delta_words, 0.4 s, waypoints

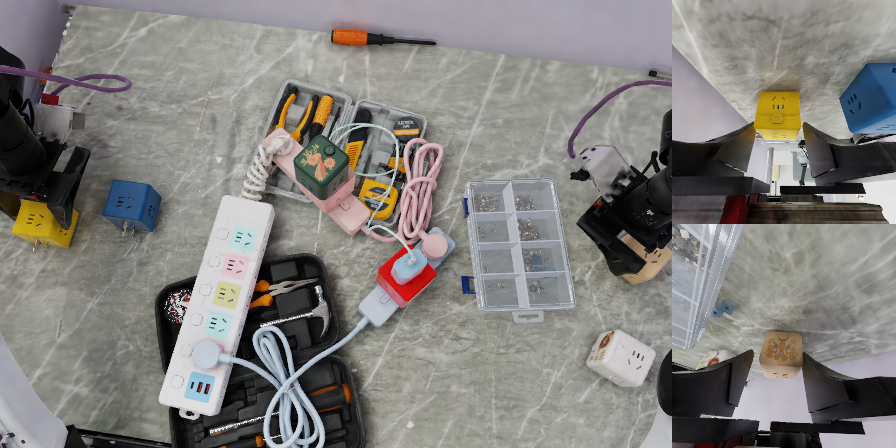R 430 745 199, -3 100 -5, 72 5 69, 74. L -439 736 252, -5 98 -19, 98 2 -18, 74. Camera 787, 0 95 30, 100 0 0

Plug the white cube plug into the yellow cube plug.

R right 1 up 1 away 8 tipaway 2 open 2 L up 1 away 1 open 2
